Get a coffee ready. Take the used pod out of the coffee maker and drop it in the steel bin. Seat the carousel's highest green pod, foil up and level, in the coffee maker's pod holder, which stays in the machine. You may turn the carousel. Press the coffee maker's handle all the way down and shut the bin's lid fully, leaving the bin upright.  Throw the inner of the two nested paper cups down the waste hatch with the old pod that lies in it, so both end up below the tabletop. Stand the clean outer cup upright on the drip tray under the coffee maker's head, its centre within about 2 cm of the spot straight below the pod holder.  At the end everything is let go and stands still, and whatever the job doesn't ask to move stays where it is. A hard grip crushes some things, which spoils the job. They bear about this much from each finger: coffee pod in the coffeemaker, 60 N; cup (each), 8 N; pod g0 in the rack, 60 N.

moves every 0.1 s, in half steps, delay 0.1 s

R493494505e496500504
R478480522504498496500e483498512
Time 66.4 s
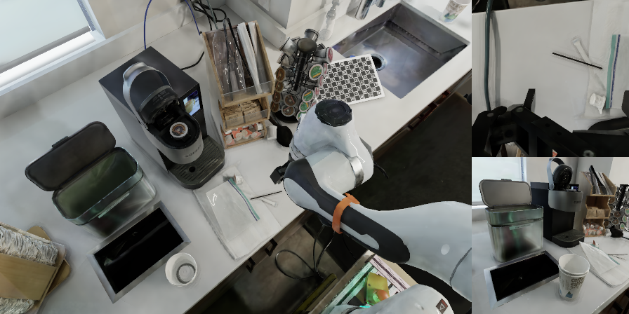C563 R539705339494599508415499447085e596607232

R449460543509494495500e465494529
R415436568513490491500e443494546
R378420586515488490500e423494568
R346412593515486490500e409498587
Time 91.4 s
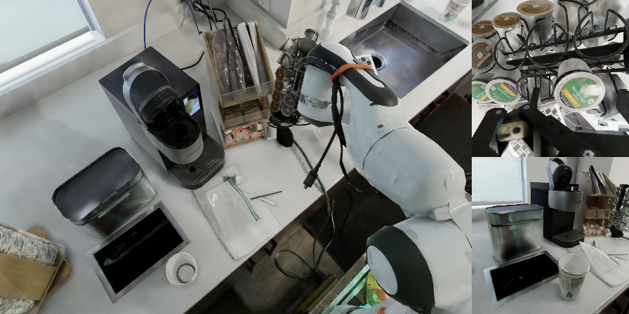C563 R562683420490553584523419554076e575613270

hold
hold
R500500498500498500460
R500500498500498500460
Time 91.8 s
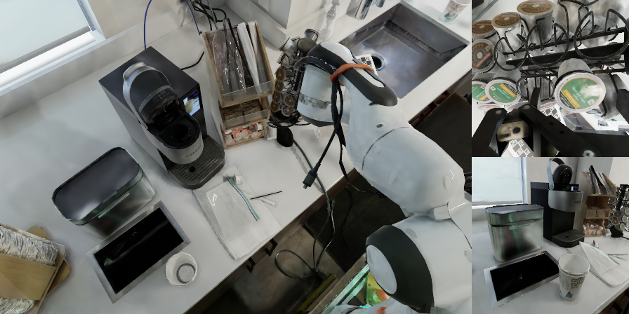C563 R562683420490553584523419554075e574613270

R500500498500498500460
R500500498500498500460
R500500498500498500460
R500500498500498500460
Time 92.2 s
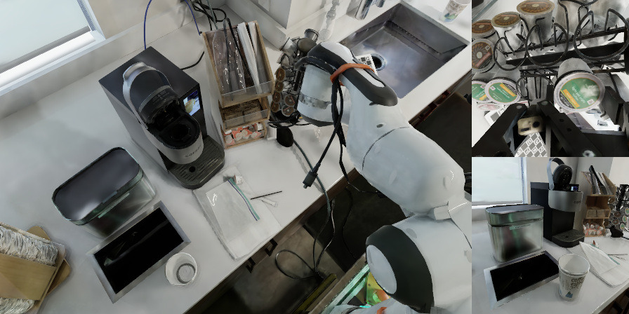C563 R563683420490553584523419554050e574613270

R498500498500498500460
R498500498500500502460
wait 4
R501498492
R501494488
R506490479
R509486473
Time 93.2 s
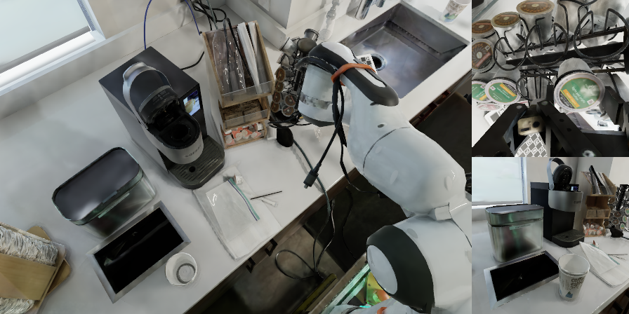C563 R563683420490553584523419554050e575613270

R512480463500498498490
R513476457
R515474449501494494490
R516474445503494492490
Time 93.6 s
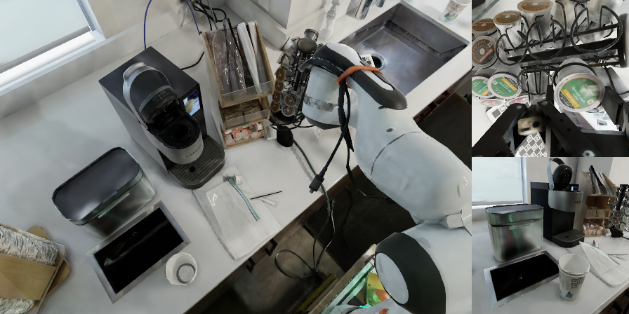C563 R564681417489553584523419554050e577612266

R516474443503494492490
R516472443503494492490
R512472441503490492490
R506472438503486490490
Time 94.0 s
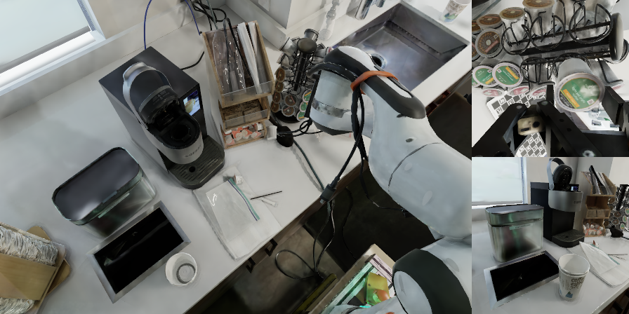C563 R567677410488552585519417553050e581609260

R482472438503470488490
R460474436505454488490
R439478431505442490490
R433478427505436490490
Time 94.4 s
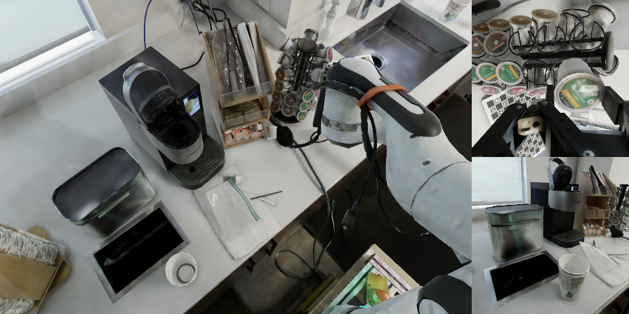C563 R564673404477550583504415552050e586607251

R435474427505434490490
R435472427505434488490
R437472429507434489490
R439474433507432487490
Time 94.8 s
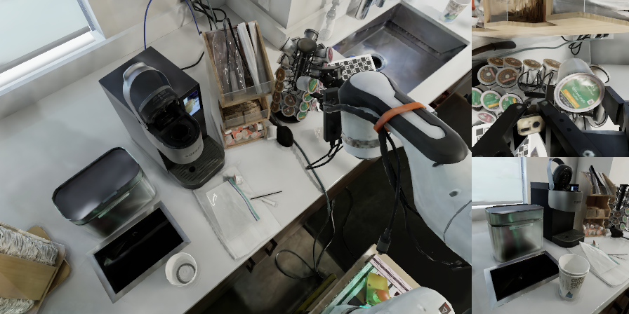C563 R552669394451550572481414547050e593606241

R438474437510430485490
R438476441510430483490
R435474447510432481490
R432472455512432477490
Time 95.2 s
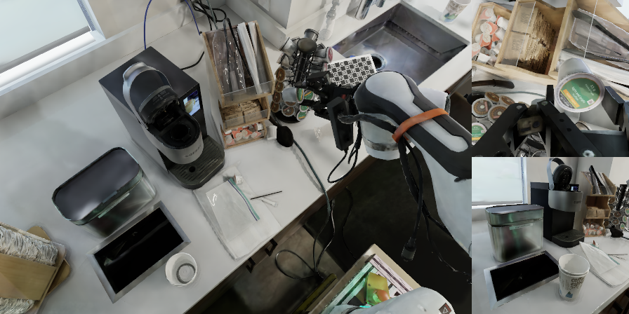C563 R540665383431551551461414533050e597607237

R428474462515436473490
R425478468515438471490
R420486478516444465490
R415490485518446462490
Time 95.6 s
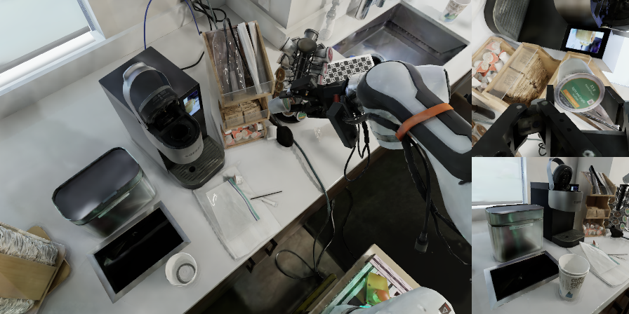C563 R529661372423557528443418510050e597607237

R408494490520452458490
R406496494521454456490
R400496496523456452490
R396496495527456451490
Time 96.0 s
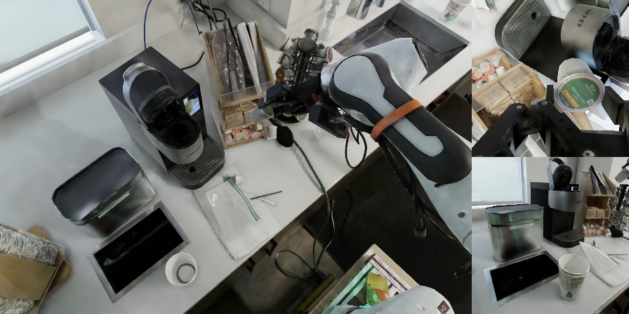C563 R516660365430570514429431486050e593606241

R392494497527458449490
R390492497527458449490
R386490496528458447490
R382488498530458447490
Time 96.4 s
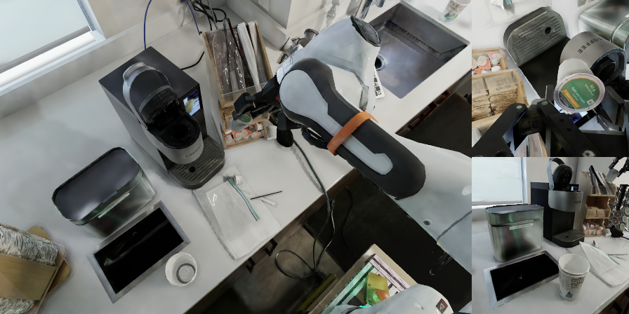C563 R501660359447584509421455458050e587606245

R375490501529460449490
R371492505529462451490
R376496515524468458490
R379500524520474464490
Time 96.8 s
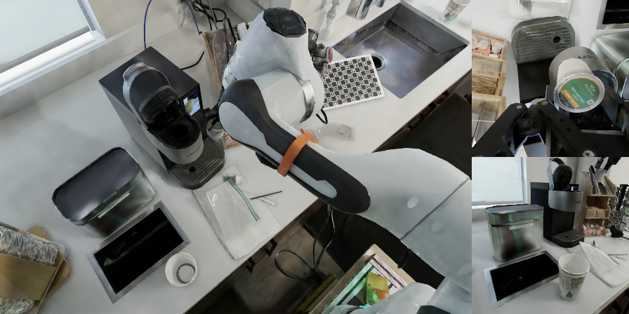C563 R485660354469594512426484435050e579608251

R389506539515484475490
R396512550512490483490
R406516555509496491490
R412516553506500497490
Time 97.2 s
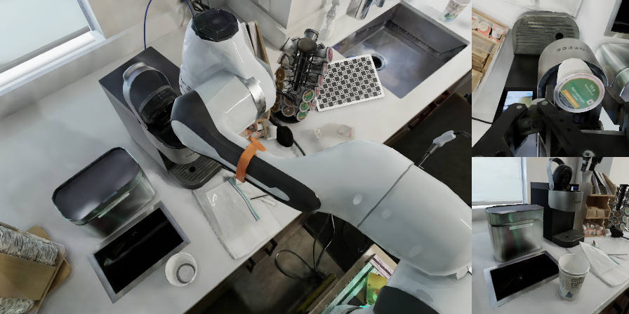C563 R472662355480597515433498426050e569611260

R425512546
R436506540
R449500531504504500490
R457496524504504500490
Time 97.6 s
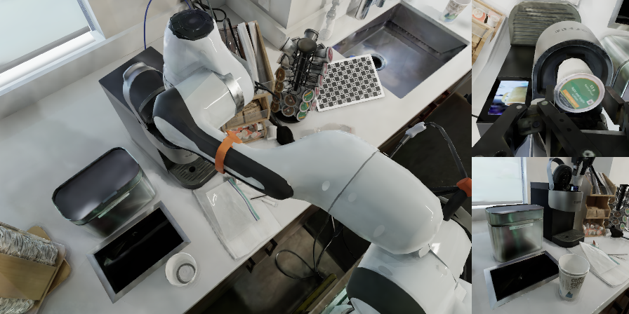C563 R464666360481597515433499425050e562615266

R464492518504504500490
R468492515504504500490
R473492511504504500490
R473494511504504500490
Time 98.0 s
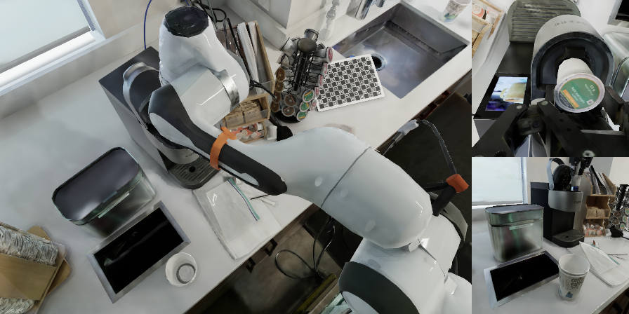C563 R462666361481597515433498425050e560616268

R475494509506504501490
R475496509506504501490
R477496510
R481498508
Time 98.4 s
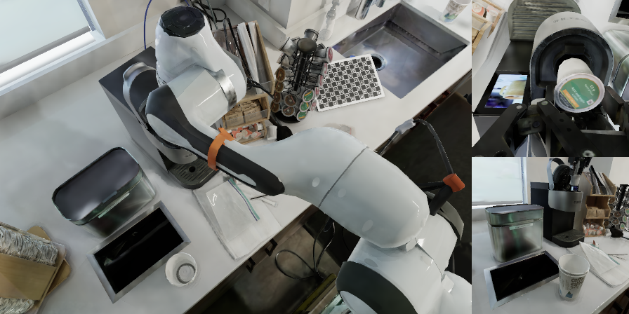C563 R461665361481597516433499426050e559617268

R489498509
R495500508
R500498504
hold
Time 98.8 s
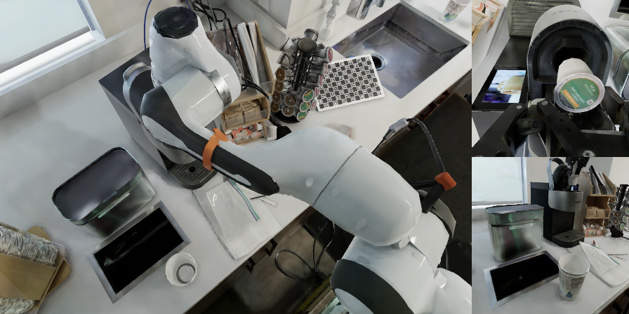C563 R459665362481597517432500427050e558618269

hold
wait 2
R502514502
R500528504
R500542504
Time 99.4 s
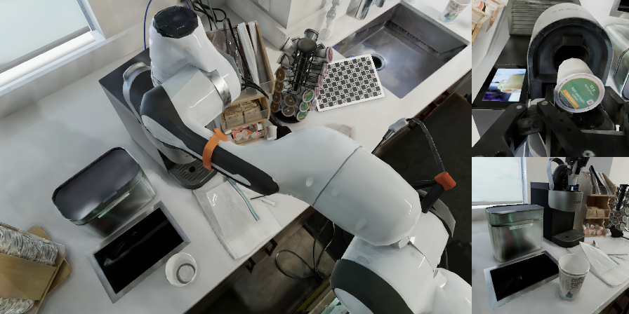C563 R459665363481597518432500427050e558618269

R500552504
R502556504
R502552502
R504540500
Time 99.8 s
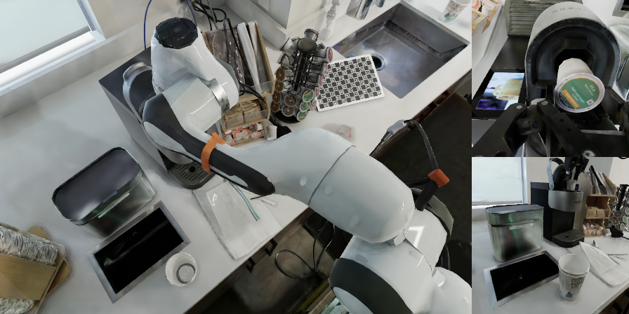C563 R458672364481597518432500427050e557618270

R504534498
R506528497
R506526499
R506526499
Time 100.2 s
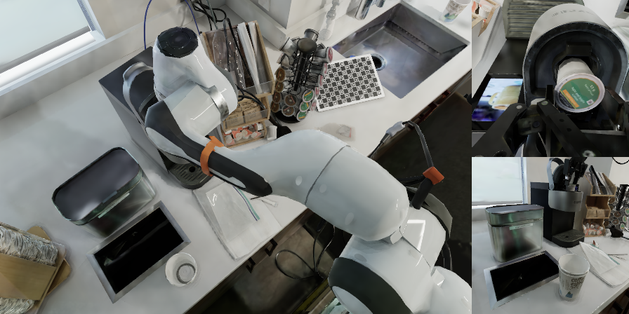C563 R458676364481597518432500427050e557618270

R506522499
R504522498
R504522496
R504518496
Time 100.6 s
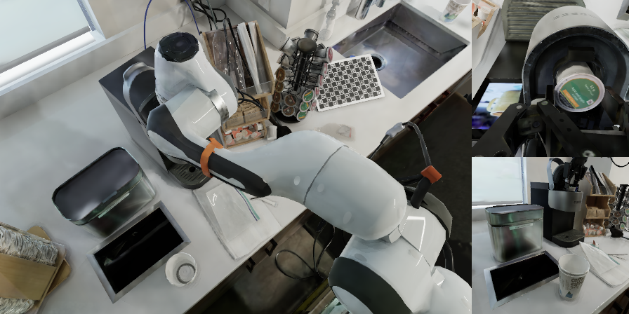C563 R458679364481597517432500427050e557618270

R504514498
R502508498
R502506498
R502504498
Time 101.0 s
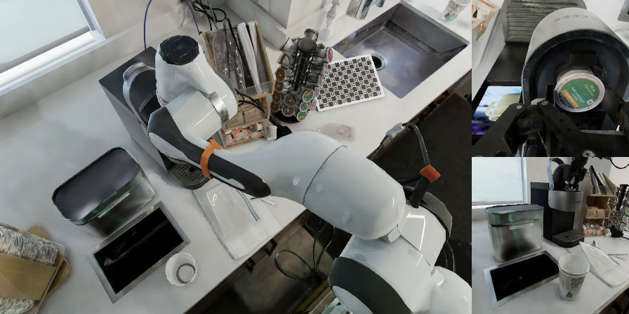C563 R458681364482597517432500427050e557618270

R502504498
R502504498
hold
hold
hold
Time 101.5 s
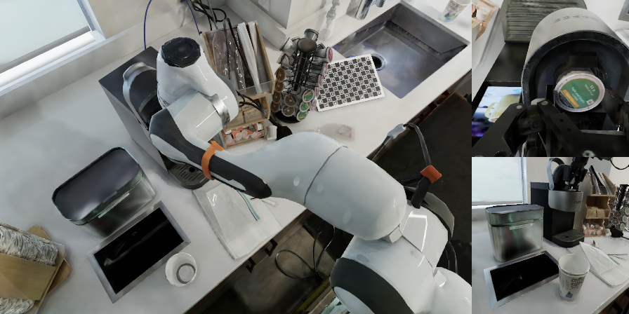C563 R458681364481597518432500427050e558618270

hold
hold
hold
R502500498498500498514
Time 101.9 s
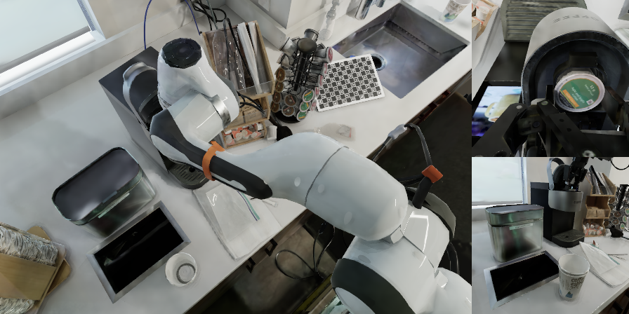C563 R458681364481596518432500427050e558618269

R502500498498500498513
R502500498498500498513
R502500498498500498507
hold
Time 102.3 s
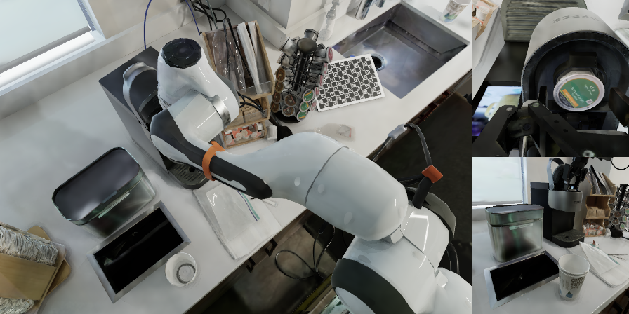C563 R458681364481596518432500427063e558618269

hold
hold
hold
hold
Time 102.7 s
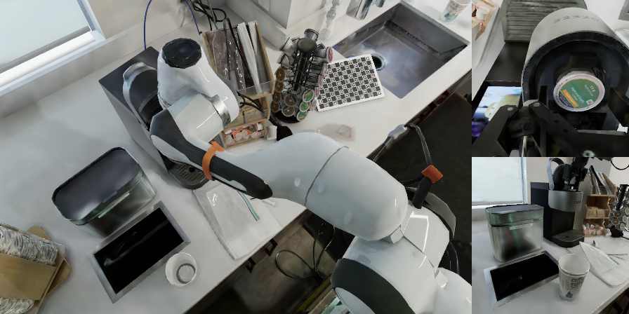C563 R458681364481596518432500427062e558618269

hold
hold
R502474498
R507454495
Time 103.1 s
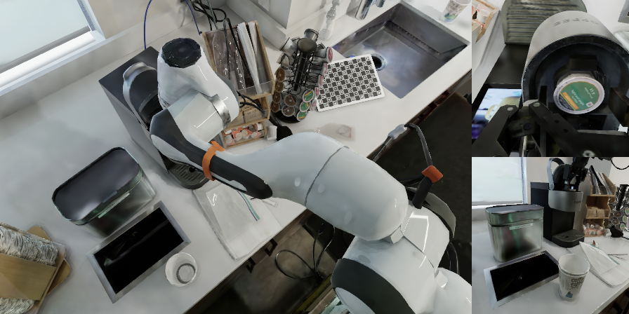C563 R459681363482597517432500427062e558617269

R511422489504500504460
R516400484509500509460
R516376484514498516460
R516364484518498520460
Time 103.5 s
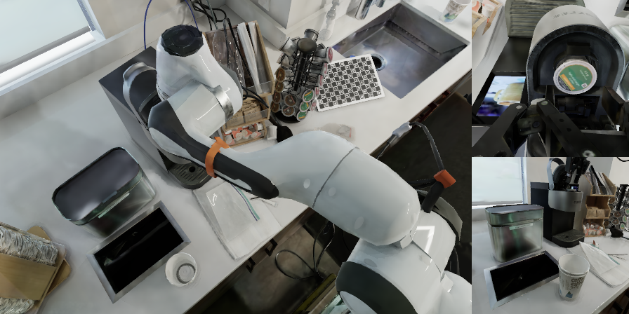C563 R459670363479596520432500427046e560616267

R505362492520498524465
R491366505523498527475
R469384525527498531484
R449398541529496535493
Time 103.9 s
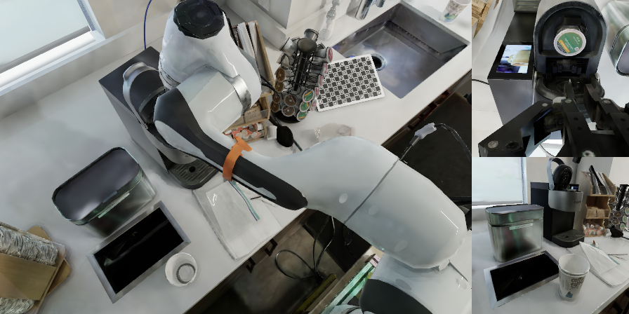C563 R460649362470590530432501427010e565612262

R436426556529496535500
R429444563529496535500
R438466552521496528500
R434478557518496524500
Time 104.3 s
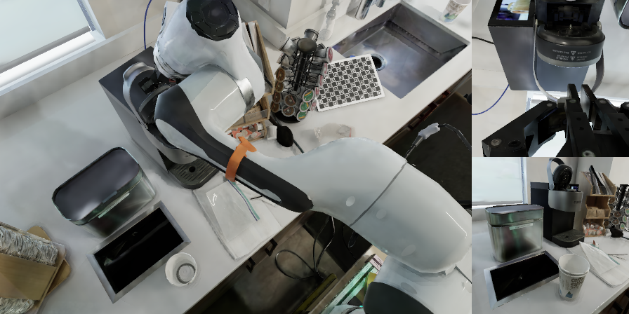C563 R453636369457580542432501427006e566612261

R427480563516496522500
R438482552514496518500
R433488559510498515500
R427494565511498513500
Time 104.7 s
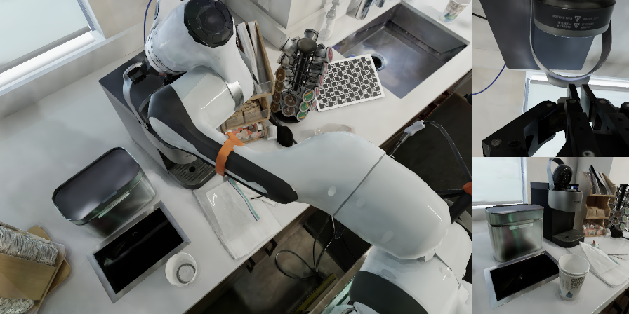C563 R445634375451573547432501427006e562615266

R438492556509498511500
R431498561509498509500
R425498565509498509500
R423502566507498509500
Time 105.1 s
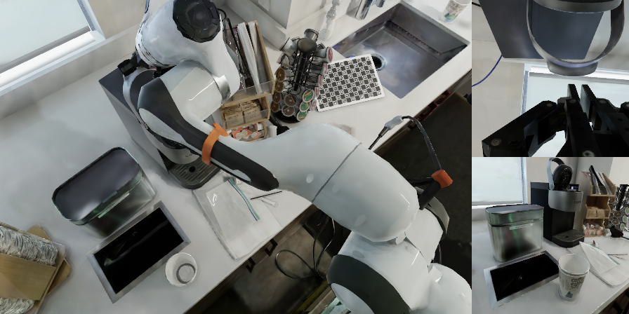C563 R440635381448571548432500427006e557619271

R423508564505498507500
R434526551502498502500
R446538541500498498500
R457546528498498498500
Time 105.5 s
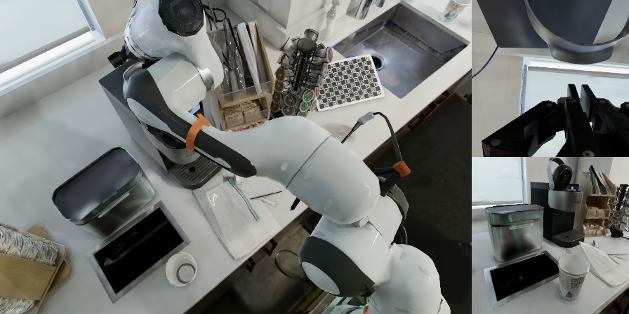C563 R431638390447569549432500427006e548629280

R466548519496498496500
R470550513496498496500
R473550509497498494500
R486536497497498494500
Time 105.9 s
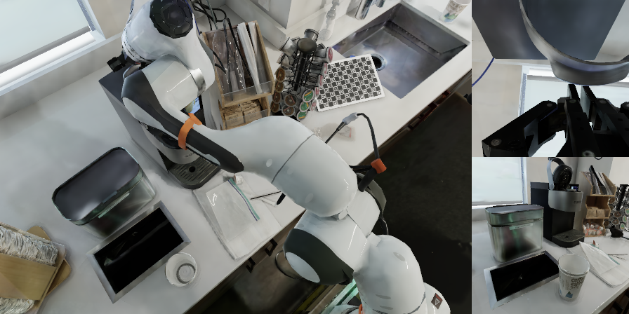C563 R428646393449572546432499427006e544636284

R497520486497498494500
R509506475497498494500
R519506468495498491500
R528508461493500491500
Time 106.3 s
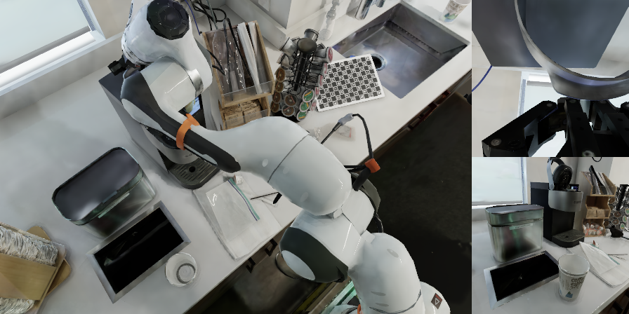C563 R427649393450574545432500426006e543637285

R535510455491500489500
R544512448489500487500
R548512443489500487500
R555514439487500487500
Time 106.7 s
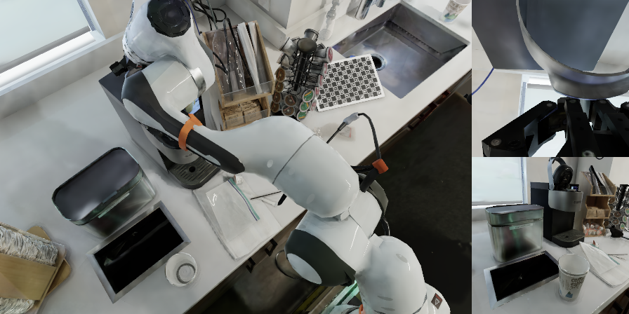C563 R430647391452576544432500426006e545634283

R557516436487500487500
R563516432485500486500
R566518428485500486500
R570520425484500484500
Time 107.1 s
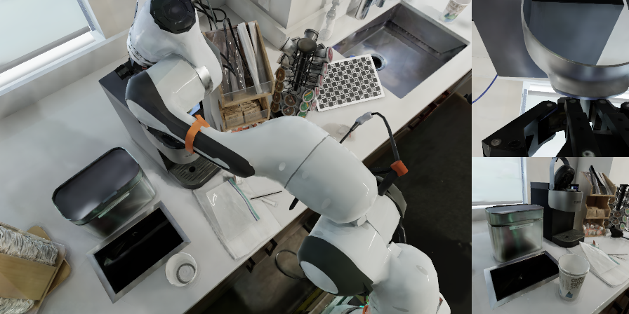C563 R435646386455579542432501426006e549628279

R572522423482500484500
R575524421482500484500
R575524421480500484500
R575526421482500484500
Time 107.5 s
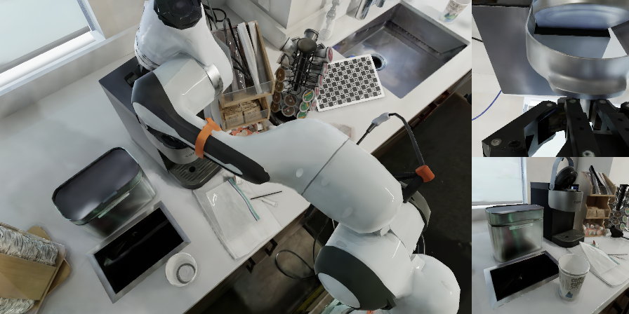C563 R444646378461584538433502426006e554622274

R574528423481500486500
R572532423483500488500
R570538425485500490500
R568544425485500490500
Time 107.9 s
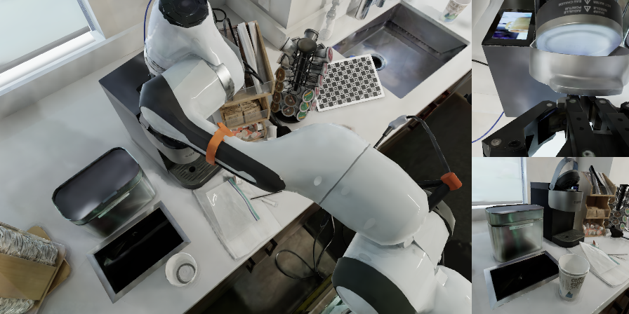C563 R452649370468589532432502426006e559617269

R568548425485500490500
R566552428485500490500
R561554432485500490500
R555556439487498491500
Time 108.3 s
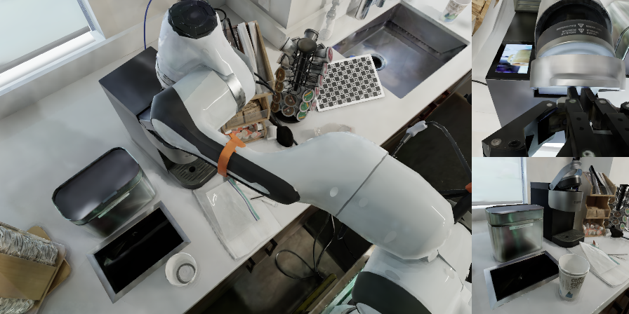C563 R460654363473592527432502427006e564614264

R548558447487498493500
R541558454487498493500
R534556459488498495500
R525540468490498497500
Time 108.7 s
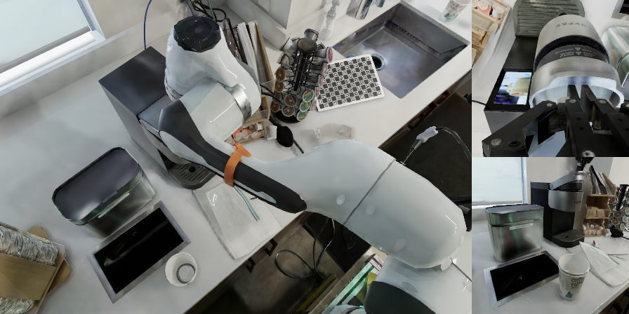C563 R466662358479595522432502427006e567612261

R519534474492498499500
R514530477494498499500
R512530477494498499500
R510524481
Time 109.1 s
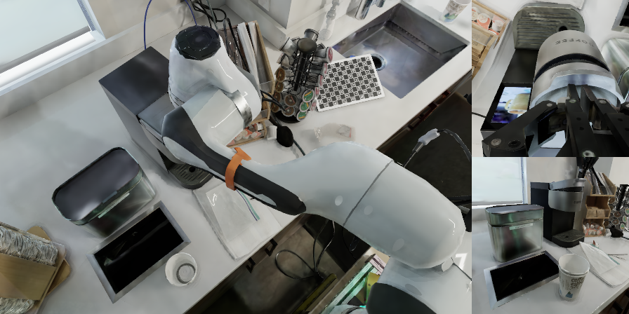C563 R468667356482596520432502427006e567612261

R510520483
R510518485496498502500
R508520485
R508520485
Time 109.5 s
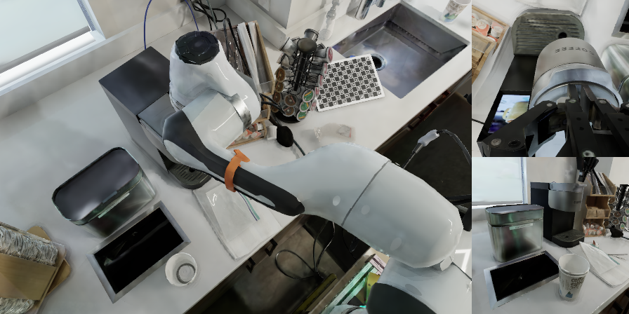C563 R469670355483597518432502427006e567612261

R505520486496498502500
R505514488
R503512488
R503512488
